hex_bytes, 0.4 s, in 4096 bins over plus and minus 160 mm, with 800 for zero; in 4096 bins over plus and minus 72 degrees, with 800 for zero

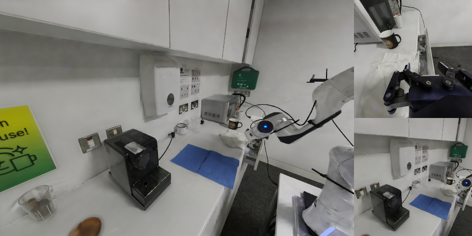R 612 463 835, 41 55 72, 83 9 -55, 88. Camera 545, 0 36 93, 100 0 0

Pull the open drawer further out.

7E4A5DCB181568077F000
